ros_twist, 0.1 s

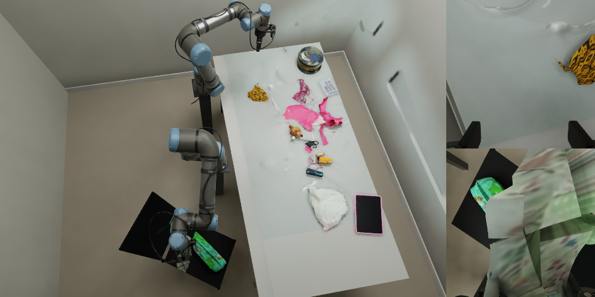R -253 -823 144, 0 0 -100, -100 -4 0, 54. L 406 376 299, -1 0 -100, -28 -96 0, 88. Camera -65 -995 1866, 6 39 -92, 99 -16 0

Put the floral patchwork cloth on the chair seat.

right_twist: {linear: {x: -0.070, y: -0.050, z: -0.380}, angular: {x: -0.02, y: 0.00, z: -0.10}}
right_gripper: {position: 0.016}
left_twist: {linear: {x: 0.000, y: 0.000, z: 0.000}, angular: {x: 0.00, y: 0.00, z: 0.00}}
left_gripper: {position: 0.088}
